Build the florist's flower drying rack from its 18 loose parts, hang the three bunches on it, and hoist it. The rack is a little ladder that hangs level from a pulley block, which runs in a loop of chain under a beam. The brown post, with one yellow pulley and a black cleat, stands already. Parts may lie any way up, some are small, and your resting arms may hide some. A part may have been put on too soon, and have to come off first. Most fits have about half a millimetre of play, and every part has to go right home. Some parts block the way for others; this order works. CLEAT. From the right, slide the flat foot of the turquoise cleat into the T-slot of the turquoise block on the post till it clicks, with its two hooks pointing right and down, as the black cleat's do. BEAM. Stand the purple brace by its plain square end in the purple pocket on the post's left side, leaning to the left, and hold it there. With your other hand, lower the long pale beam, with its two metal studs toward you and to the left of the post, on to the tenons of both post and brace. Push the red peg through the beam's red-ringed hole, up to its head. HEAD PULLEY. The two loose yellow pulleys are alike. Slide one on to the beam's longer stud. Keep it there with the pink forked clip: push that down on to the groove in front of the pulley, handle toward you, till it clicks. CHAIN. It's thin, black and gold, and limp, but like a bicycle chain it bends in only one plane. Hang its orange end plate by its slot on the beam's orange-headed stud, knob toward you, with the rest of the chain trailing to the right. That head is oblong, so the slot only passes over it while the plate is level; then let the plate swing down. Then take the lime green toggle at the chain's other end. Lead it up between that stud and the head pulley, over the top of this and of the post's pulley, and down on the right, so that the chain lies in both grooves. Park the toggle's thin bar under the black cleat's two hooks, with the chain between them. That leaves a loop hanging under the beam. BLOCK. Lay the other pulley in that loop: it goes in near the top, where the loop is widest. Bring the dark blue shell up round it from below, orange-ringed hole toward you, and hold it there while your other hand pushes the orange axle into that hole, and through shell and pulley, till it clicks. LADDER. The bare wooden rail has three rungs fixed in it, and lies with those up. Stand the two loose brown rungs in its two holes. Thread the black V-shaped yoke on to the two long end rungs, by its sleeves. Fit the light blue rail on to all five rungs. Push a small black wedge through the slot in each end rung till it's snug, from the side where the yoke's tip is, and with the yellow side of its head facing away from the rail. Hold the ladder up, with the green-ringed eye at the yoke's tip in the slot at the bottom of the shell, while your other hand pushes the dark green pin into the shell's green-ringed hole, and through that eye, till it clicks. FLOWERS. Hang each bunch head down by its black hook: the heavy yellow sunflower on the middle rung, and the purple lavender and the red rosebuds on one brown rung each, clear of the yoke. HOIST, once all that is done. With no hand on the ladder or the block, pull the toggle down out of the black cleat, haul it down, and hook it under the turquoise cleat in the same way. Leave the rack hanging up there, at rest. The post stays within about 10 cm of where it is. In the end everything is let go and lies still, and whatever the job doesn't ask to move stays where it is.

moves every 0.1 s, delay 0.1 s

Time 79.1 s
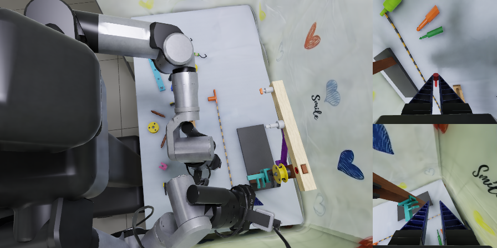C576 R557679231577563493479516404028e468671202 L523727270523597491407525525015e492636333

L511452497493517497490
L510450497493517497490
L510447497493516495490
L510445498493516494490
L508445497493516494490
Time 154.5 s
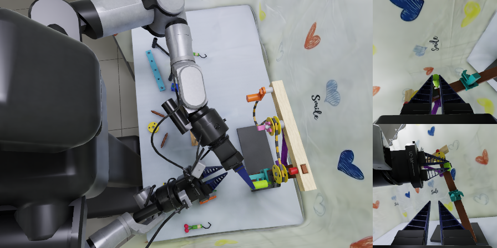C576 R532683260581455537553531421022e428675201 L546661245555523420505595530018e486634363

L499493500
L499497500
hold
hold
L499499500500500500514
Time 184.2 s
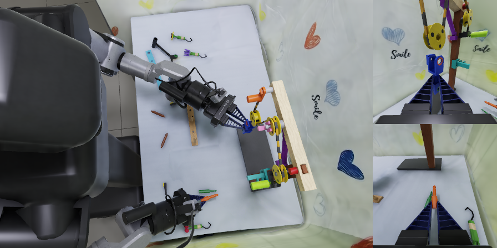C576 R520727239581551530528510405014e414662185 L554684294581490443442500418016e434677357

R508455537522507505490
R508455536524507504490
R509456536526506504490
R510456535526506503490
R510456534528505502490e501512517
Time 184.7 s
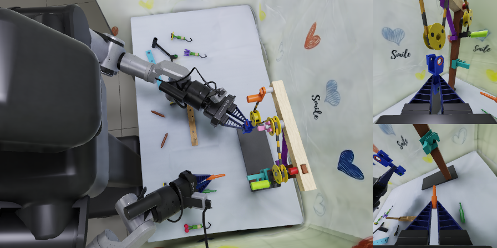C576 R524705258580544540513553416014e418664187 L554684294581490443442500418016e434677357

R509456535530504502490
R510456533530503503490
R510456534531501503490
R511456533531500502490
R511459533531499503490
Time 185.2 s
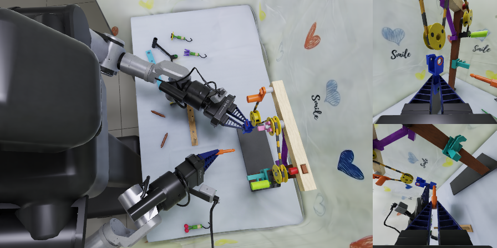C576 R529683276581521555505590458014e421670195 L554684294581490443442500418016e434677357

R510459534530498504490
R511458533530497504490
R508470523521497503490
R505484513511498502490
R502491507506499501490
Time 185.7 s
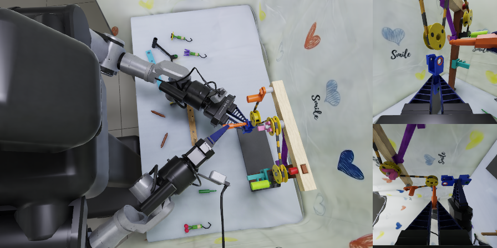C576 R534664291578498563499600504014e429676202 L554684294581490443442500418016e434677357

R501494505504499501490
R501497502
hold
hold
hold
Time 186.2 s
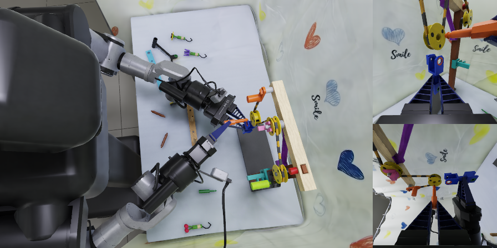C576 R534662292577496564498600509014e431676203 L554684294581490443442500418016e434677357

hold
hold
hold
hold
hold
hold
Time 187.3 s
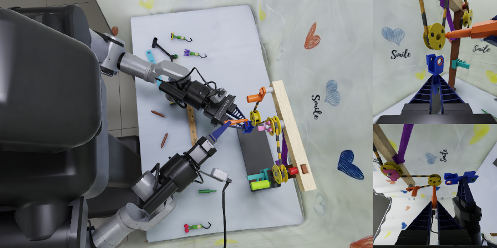C576 R535662292577496564498600509014e431676203 L554684294581490443442500418016e434677357

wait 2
L500496500
L500493500
L500492500
L499493500
L499491500
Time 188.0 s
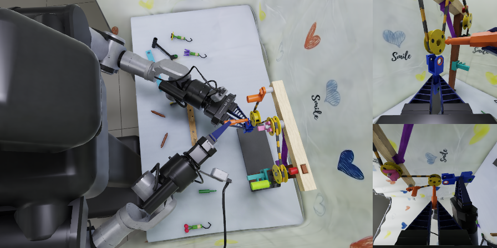C576 R535662292577496564498600509014e431676203 L554682294581490443443500418016e435676359

L500491500
R500500500 L500490500
R501501501 L499490500
L499491499
R501500500 L500492499
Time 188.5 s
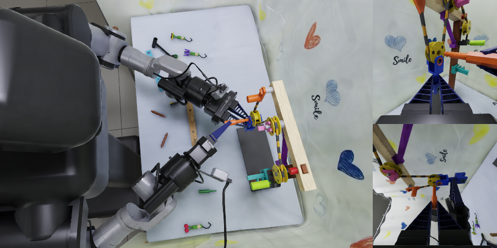C576 R535662292577496564498600509014e431676203 L554677294581490443443500418016e436674363

R501499500 L500494500
L500497500
R501500501 L499498500
Re504499495 L500497501
R501500500e505499495 L500495500
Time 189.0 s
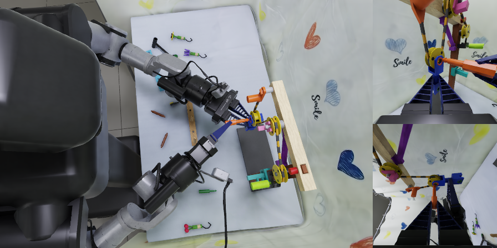C576 R535662292577496563498600509014e432676203 L554674294581490443442500418016e437673365

L500495500
L499497500
hold
hold
hold
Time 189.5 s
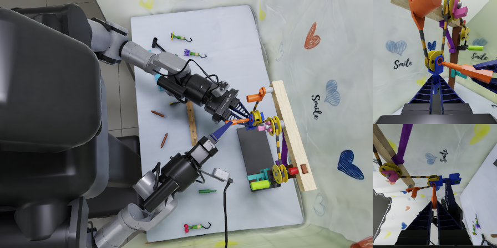C576 R535662292577496564498600509014e433676202 L554672294581490443442500418016e437673366

hold
hold
hold
hold
hold
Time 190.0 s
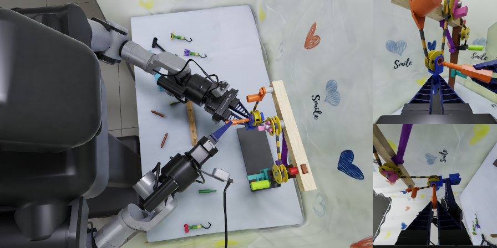C576 R536662292577496564498600509014e433676202 L554672294581490443442500418016e437672366

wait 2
R501500501
R502499501
R504498501
R505499501501501499490
R506499501
R505500501
R504500501
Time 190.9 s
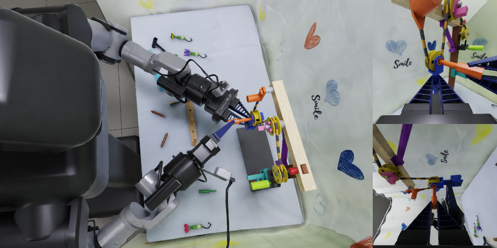C576 R537662293577495563499600510014e434677203 L554672294581490443442500418016e437672366

R504500500
R505499500
R505500500
R504500500
R504500500
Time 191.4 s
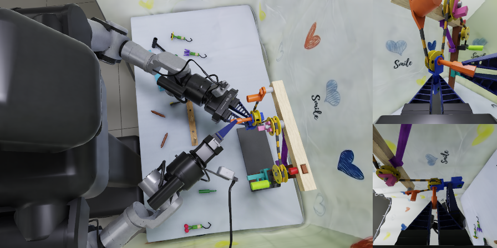C576 R539662293577495563499600509014e436677203 L554672294581490443442500418016e437672366

R504500500
R505499501
R505499501
R504500500
R504500500
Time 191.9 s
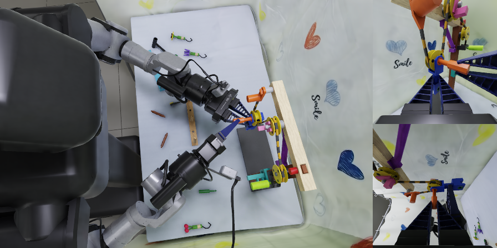C576 R541662294577495563499600509014e438677204 L554672294581490443442500418016e437672366

R505500500
R505500500
R504500500
R504500500
R505500500
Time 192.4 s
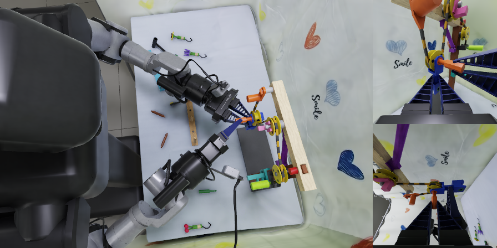C576 R543662294577494563499600509014e440677204 L554672294581490443442500418016e437672366

R505500500
R505500500
R505500500
R504500500
R504500500e507499497
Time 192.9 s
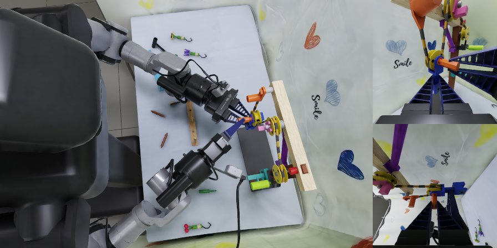C576 R545662294577494563499600509014e442677204 L554672294581490443442500418016e437672366

R505500500e507499497
R504500500
R504500500
R503500500
R502500499
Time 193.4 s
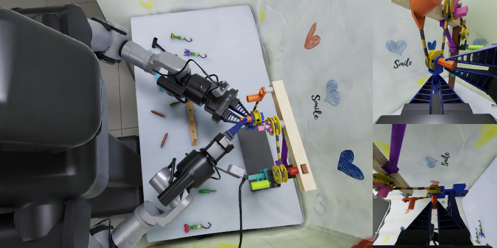C576 R546662295577494563499600510014e444677204 L554672294581490443442500418016e437672366

R500500500
hold
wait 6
R500500500500500500516 L500500500500500500516
R500500500500500500516 L500500500500500500516
R500500500500500500511 L501501500500499500512
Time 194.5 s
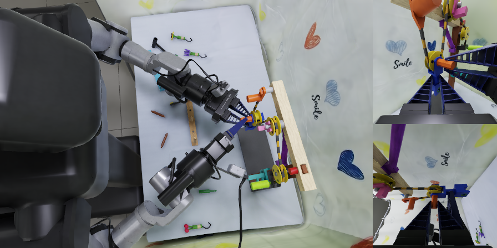C576 R546662295577495563499600510023e444677204 L554672294581490443442500418024e437672366

hold
hold
hold
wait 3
R493500496 L493501506
R485500493 L486502510
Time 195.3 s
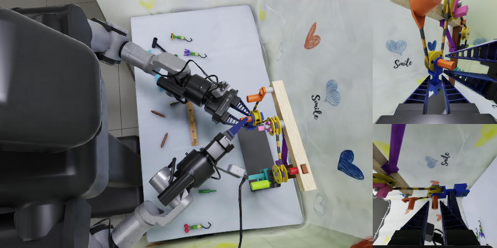C576 R546662294577495563499600510029e442677204 L553673294582490443443500418031e436672366

R476505488498502496500 L475507514502500502500
R470508485496504493500 L468511516502500504500
R467520480492508487500 L461520516504499507500
R465526477489512479500 L457527515505498510500
R463534477488511480500 L454530512506499511500
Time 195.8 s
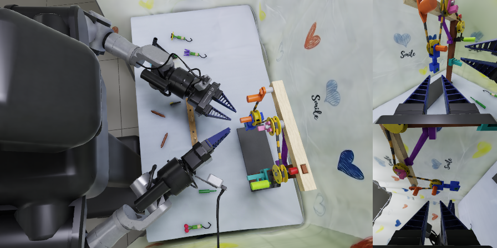C576 R532666286582485556519598499029e425674202 L538680303583499445445500417031e422668374

R462534478487509481500 L454530511506499511500
R461533479487506481505 L455530512506498511500
R460533480487504482505 L455530513506498512500
R460533482485501482500 L455530513506498512506
R460533484484500483500e501496489 L455529512505498511506
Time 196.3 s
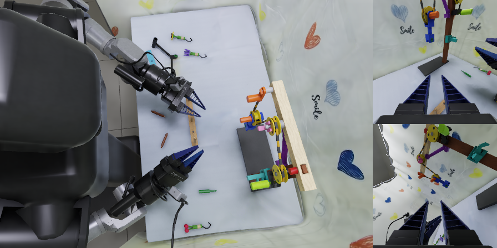C576 R512680275578465552553580473033e409669204 L515696311583523450448499414032e405656381

R460535488482497483500e506498486 L454530512505498511500
R459536493481494484500 L455530514506498511500
R463538497478493485505 L456530515506497511500
R465540502475492486505 L456530515506497511500
R469541508474491489500 L455530514506498512500
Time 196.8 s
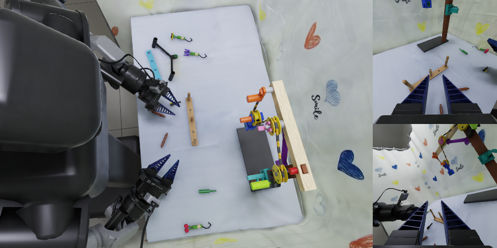C576 R490698272561466571577544455036e411668198 L492713318579545457453498412036e391646382

R472542512473490492500 L455530514506498512500
R477541517471490495500 L455530513506497511505
R481539520471490496500 L454531515507497511505
R486536524472489499500 L467522510504498508500
R489537526471489501500 L481513505502499505500
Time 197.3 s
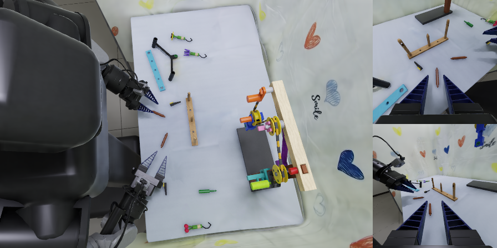C576 R478722280544505590589510456038e412664191 L470728326570564467457500410041e382638379

R493521520481492500500 L491507502
R495509513490496500500 L493504501501500502500
R497507507494498501500 L497502500
R498503505497498501500
R499502502
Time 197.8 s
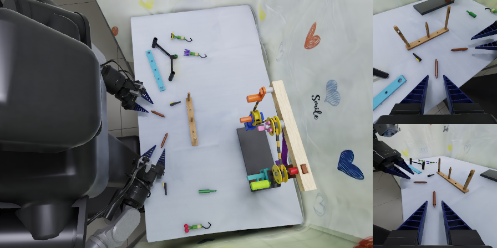C576 R476731287535530589593501463038e420664184 L465731328567567469458501409041e381636379

hold
hold
hold
hold
hold
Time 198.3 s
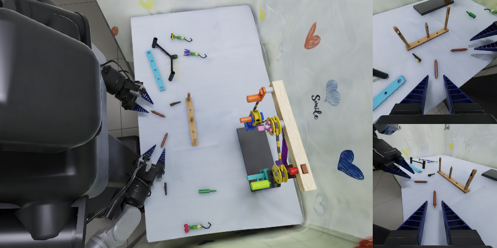C576 R475732288534531589593500464038e421664184 L465731327567567469458500409041e381637379

hold
hold
hold
hold
hold
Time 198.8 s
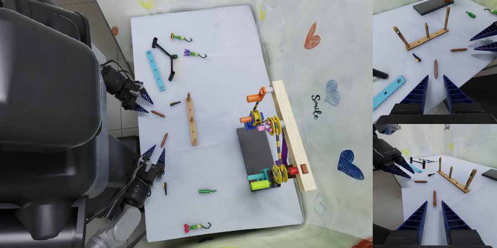C576 R475732288534531589593500464038e421664184 L465731327567567469458500409041e381637379

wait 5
R502506504500500500495 L503507499500500500492
R503511508500499500495 L506512497500499500492
R502511509 L506513498500499500495
R502509507 L504511498
R501508506 L504510498
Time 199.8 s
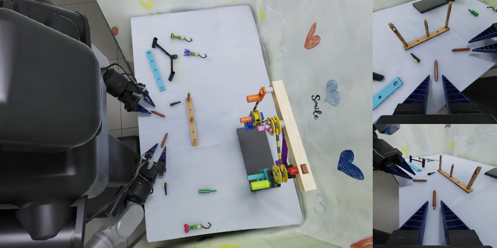C576 R477735290533531589594500465033e423666187 L467735327567567469458500409033e383641378

R501506505 L503508498
R501504503 L502505499
R501504503 L501504499
R501504504 L502505499
R501504504 L502505499
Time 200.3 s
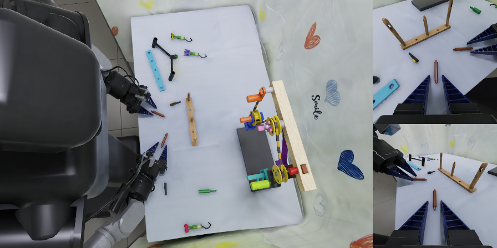C576 R477738292533531589594500465033e423668189 L469738326567567469458500409033e384644377

R501504503 L502505499
R501503503 L501504499
R501501502 L500503499
hold
R500501500500500500467 L500501499500500500467
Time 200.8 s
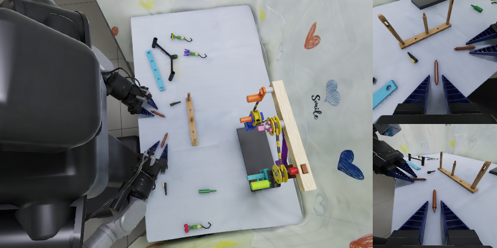C576 R478739293533531589594500465033e424669191 L469740326567567469458500409033e385645377

R500501500500500500467 L500500499500500500467
R500500500500500500482 L500500500500500500482
R500500500500500500491 L500500500500500500492
R500500500500500500491 L500500500500500500492
R500500500500500500491 L500500500500500500492
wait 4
R500491500 L500492500
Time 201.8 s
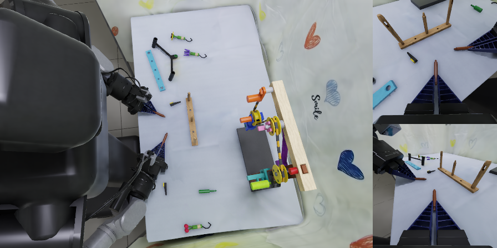C576 R478739293533531589594500465009e424669191 L469740325567567469458500409009e385646377

R500482500 L500483500
R499480500498496492491 L503480499494495502492
R498481500496493484491 L506482499489490504492
R498488498494491477491 L511488502484485507492
R499494497492489472491 L513494502479481509492
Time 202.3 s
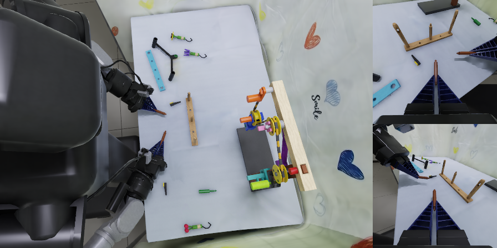C576 R477731293532530590595482473009e424667187 L471733325567567469469487406009e386642380

R501496498491489472491 L516495503478480508492
R502495498491490471491 L515495503478480509492
R503491499491490471491 L515496503479480510492
R504491499491491471492 L515495503479480509492
R507489501490491471491 L515494503479480509492
